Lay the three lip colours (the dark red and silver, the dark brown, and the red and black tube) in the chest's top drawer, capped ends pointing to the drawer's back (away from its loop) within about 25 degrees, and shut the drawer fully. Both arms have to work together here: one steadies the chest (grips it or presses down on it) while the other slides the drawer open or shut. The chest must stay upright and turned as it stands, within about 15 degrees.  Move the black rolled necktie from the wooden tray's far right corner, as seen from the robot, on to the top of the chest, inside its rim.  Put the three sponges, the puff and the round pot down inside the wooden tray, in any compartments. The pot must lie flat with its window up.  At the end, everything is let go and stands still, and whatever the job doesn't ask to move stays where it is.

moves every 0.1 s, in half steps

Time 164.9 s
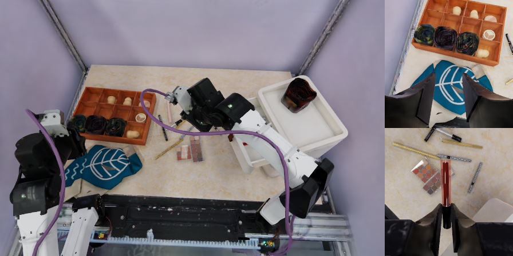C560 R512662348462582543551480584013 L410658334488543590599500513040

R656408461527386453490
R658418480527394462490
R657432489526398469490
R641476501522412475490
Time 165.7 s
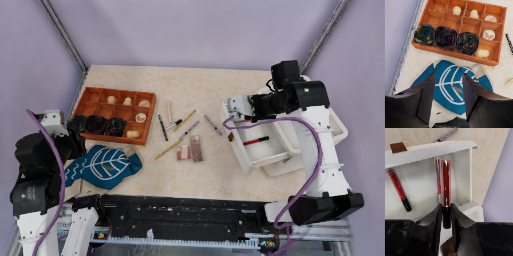C560 R557653354461584536487456589013 L410658334488543590599500513040

R519504465503466501490
R508494470503478501490
R507494477502486504490
R501496478500490504490
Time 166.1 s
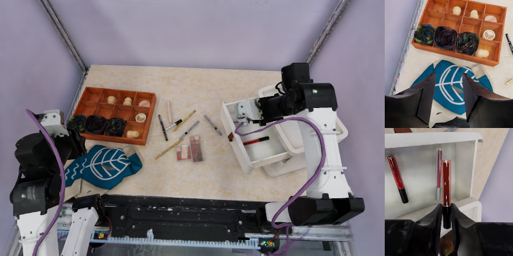C560 R561652353460584537480453586013 L410658334488543590599500513040

R495498478498492505490
R490498478496492506490
R488498477496492506490
R489498476494494507490
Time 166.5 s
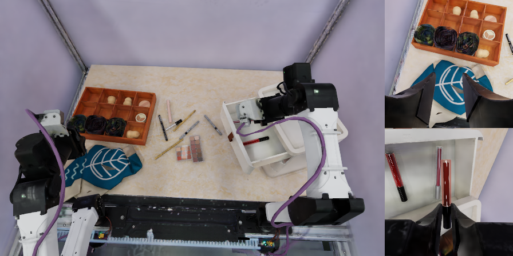C560 R561652353460584537479453586013 L410658334488543590599500513040

R489498476494494507490
R490498478496494506490
R493496484497496503490
R496498491
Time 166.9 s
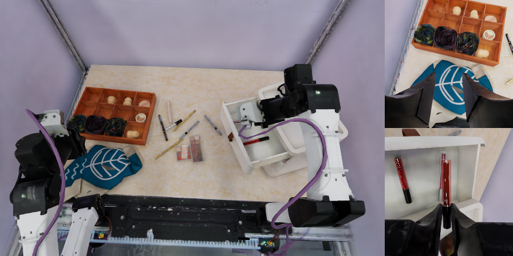C560 R560652351457584534478454586013 L410658334488543590599500513040

hold
hold
hold
R502500504
R502500504
hold
R502500504
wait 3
R502510510502502499490
R504520518504504498490
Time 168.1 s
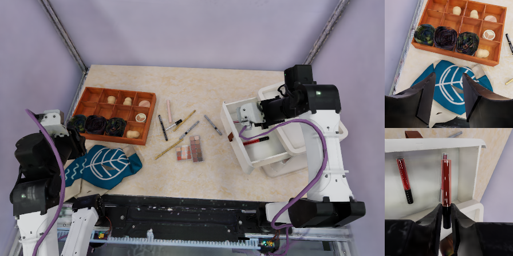C560 R560652350457583534478454586013 L410658334488543590599500513040

R504540518501504497490
R505560515497506497490
R504568509495506498490
R503564507497506497490
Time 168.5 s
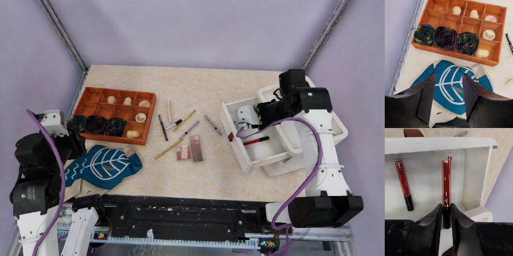C560 R560659352457585531478457587013 L410658334488543590599500513040

R502556505498506496490
R502552504500506496490
R501548502500506496490
R502548499498506496490
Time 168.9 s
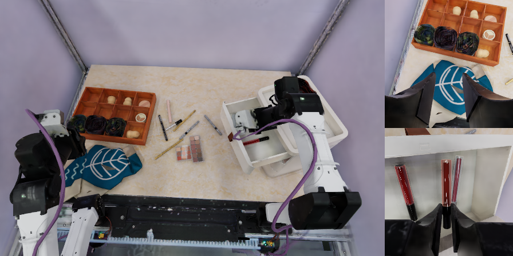C560 R560669352458586529480460589013 L410658334488543590599500513040

R499542498
R499536498499502498490
R499530492498502496490
R497524488497500497490
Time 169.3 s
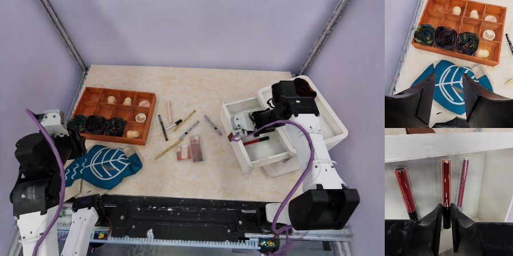C560 R560673352458586527480462590013 L410658334488543590599500513040

R497518488
R497514488
R498512490
R498512490
R498510490
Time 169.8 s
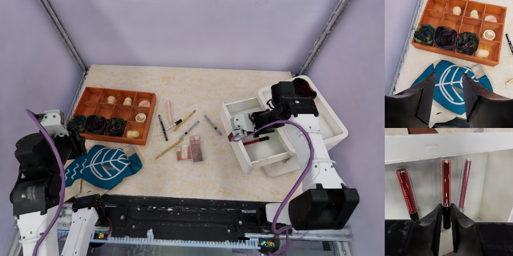C560 R560674352458587527480462590013 L410658334488543590599500513040

R498510490
R498508490
R499504494
R500500500
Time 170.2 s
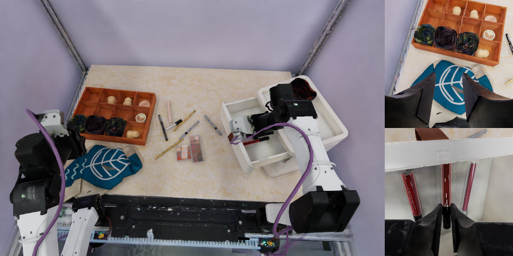C560 R560675350458587526479463591013 L410658334488543590599500513040

hold
hold
hold
hold
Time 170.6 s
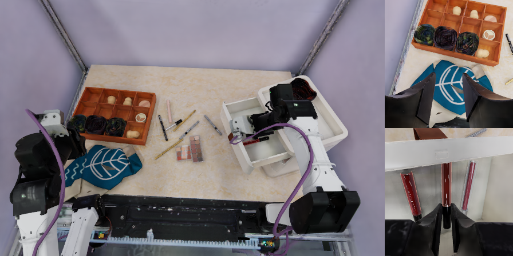C560 R560675350459587527480463591013 L410658334488543590599500513040

hold
R500502500500500500515 L509494505505500498500
R500500500500500500515 L515490509510498498500
R500502500500500500514 L561494519515516495500
L596498529522530495500
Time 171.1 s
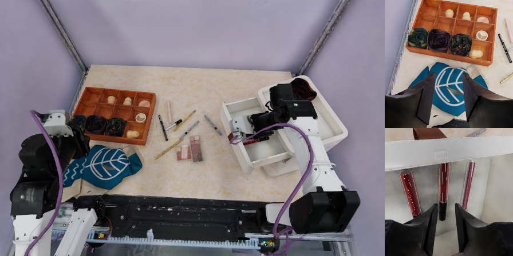C560 R560675351459587527480462590027 L417657335497540592600500503040

R499488492498498501500 L643510535522554495500
R496476482496496502500 L666510538524568496500
R498446481499494503500 L674506536527570492500
R497414484503492503500 L680500536528570490500
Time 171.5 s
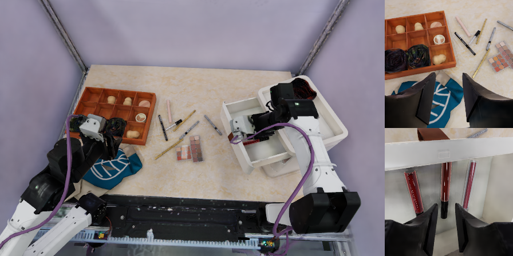C560 R560672350459587527480463591027 L443662337533533588594499465040

R504398489507498501500 L685496531526568489500
R512404488504504500500 L692490524527570486500
R519430483493518499500 L696482513525568482500
R524450480486530498500 L695478505526564480500
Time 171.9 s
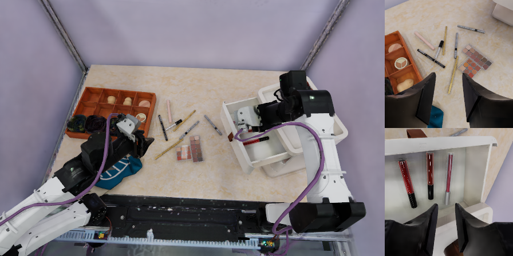C560 R560656350460585534481456588027 L471667340562528573576499436040

R543468474479558496500 L695472494525562478500
R559478469473578494500 L693468486525558473500
R569482467476598495500 L691466480523556474500
R572480470480608496500 L690458479525554472500
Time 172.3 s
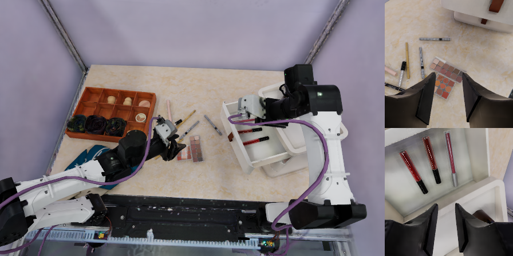C560 R566652347471588537506463593027 L496674339579526555557499418040

R568486472486614498500 L678444486525552467500
R567484474493618499500 L666440494525548467500
R565484478500618500500 L630448497520540471500
R565482478506620499500 L603452495515532476500
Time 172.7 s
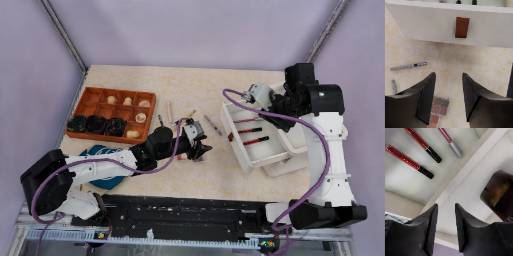C560 R575651343493591541552468580027 L520676338591518537538499408040

R564480480513618501500 L572454494513526479500
R562478481520618500500 L555458495511520484500
R564476480527618501500 L538466496508514488500
R566476481532618499500 L530474500507510490500
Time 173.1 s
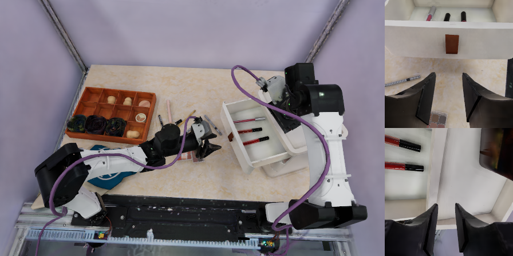C560 R582651340517589541587467536027 L529675338595513529529499404040

R570476480539618498500 L520478500506506493500
R572476479543616498500 L516480502505504496500
R577478476549616496500 L513476501505502496500
R579480476552616494500 L513474501504502494500
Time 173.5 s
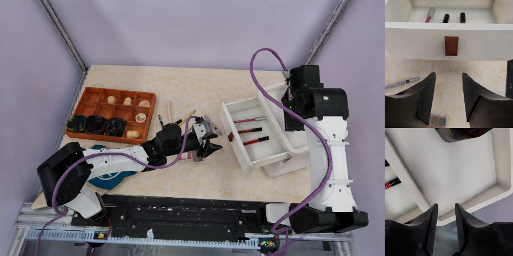C560 R589649337535584541593465490027 L530675338595512528529499404040

R579480476556612493500 L511478500505502496500
R581478475559612491500 L509480500505502496500
R581478475563608489500 L509484500505502496500
R583476474567606488500 L507490501
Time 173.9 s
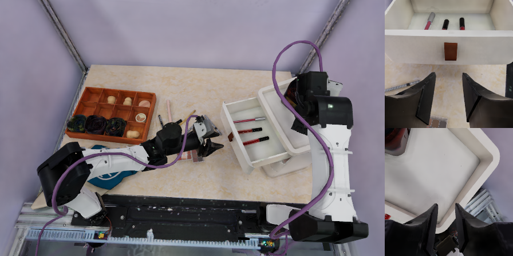C560 R598649333558574535572475435027 L531673338595510528528499404040

R578476474563594485500 L504496500
R574474474561586484500
R560476478549568482500 L502496499
R552480479539554485500 L501496497
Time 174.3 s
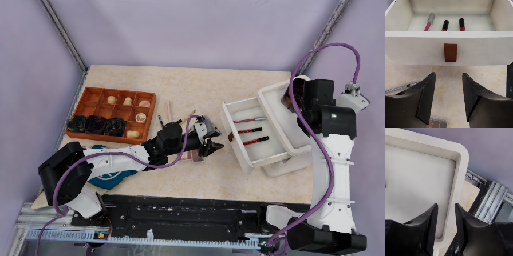C560 R605648329571564529543493410027 L531673338596510528528500404040

R541484484527540486500 L500496500
R537486484518532487500
R528488485510522489500
R523492483505516491500
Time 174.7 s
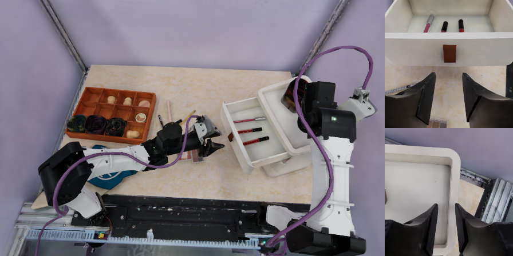C560 R607648329575561526533500406027 L531672338596510527527500404040

R521492484502512490500
R521490484500512491500
R522492486500510491500
R523490488500510489500
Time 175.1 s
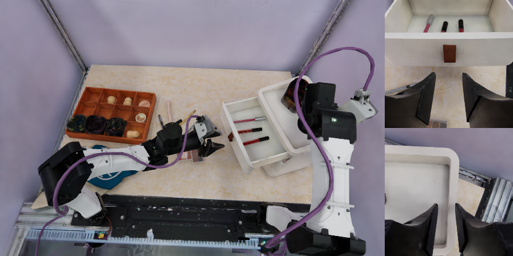C560 R607648328575561526532501405027 L531672338596510527527500404040

R521490488500510489500
R521490488500510489500
R517492490499508492500
R514494492499506494500
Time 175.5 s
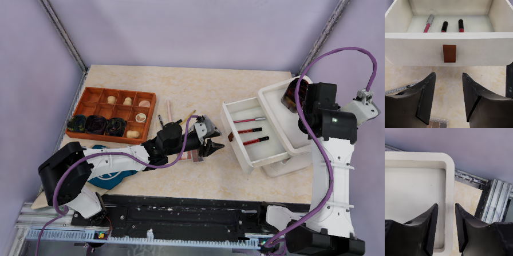C560 R609647327578559523529500404027 L531672338596510527527500404040

R506496495
hold
hold
hold
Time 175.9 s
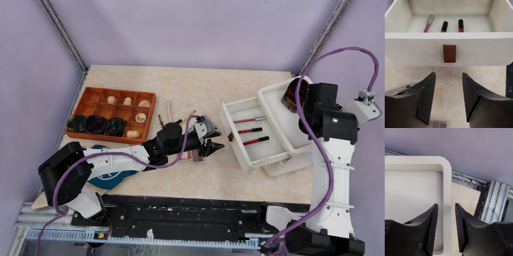C560 R610646327579557522527500404027 L531672338596510527527500404040

hold
hold
R506512513503496501519
R511522526505492502519
R523540527505492502513
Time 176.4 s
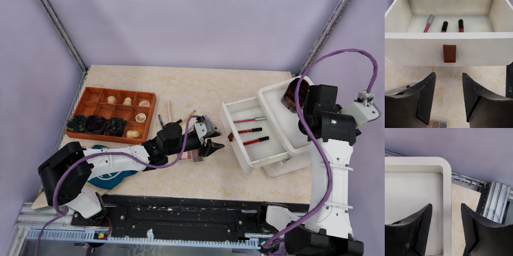C560 R611649327580556522527500404045 L531672338596510527527500404040

R526548528505490502500
R521544523503492503500
R514532522503492503500
R508520518503494503500
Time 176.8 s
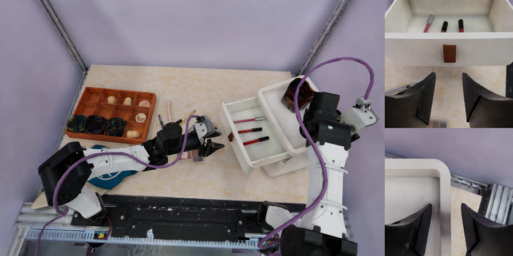C560 R615655327580556521526498404045 L531672338596510527527500404040

R504518509502496504500
R498512505502496505500
R496506506502496505500
R495504509502494505500
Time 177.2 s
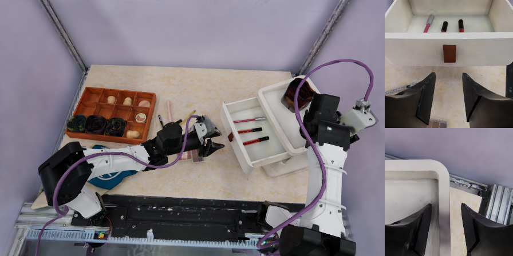C560 R616657327580556520525498403045 L531672338596510527527500404040

R493504510502494505500
R493504510502494505500
R493504510502494505500
R494504507502496504500
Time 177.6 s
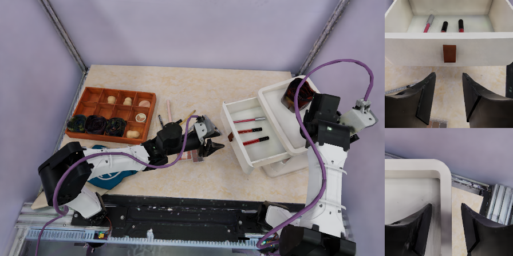C560 R616657328579557522527499404045 L531672338596510527527500404040

R496502506
hold
hold
R500500500500500500460
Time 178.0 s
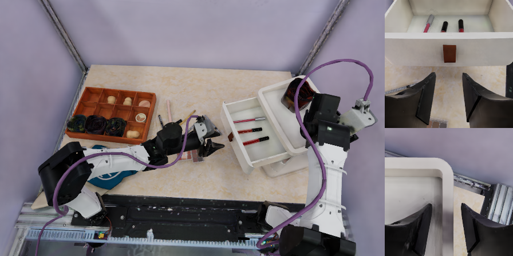C560 R616658328579557522527500404045 L531672338596510527527500404040

R500500500500500500460
R500500500500500500468
R499500503500498500486
R499500503500498500486
R499500503500498500486
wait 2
L513502505498498501500
L527504512497494503500
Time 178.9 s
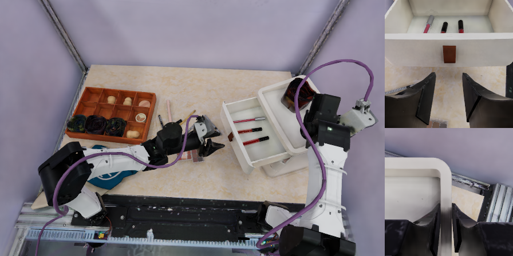C560 R616658328579557522527500404015 L532671339596509527527500404040

L542506516497494503500
L552518514496496506500
L550532508494498507500
L547534507495498509500
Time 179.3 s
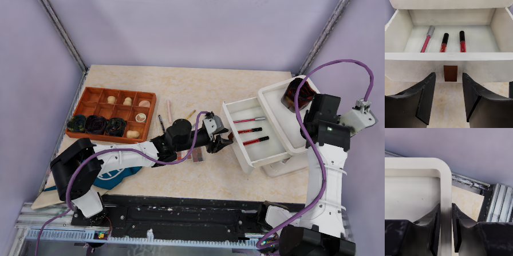C560 R616658328579557522527500404015 L539670341596508528528501404040

L549528511494498507500
L557522514494496507500
L572522518494496507500
L584522522494496507500
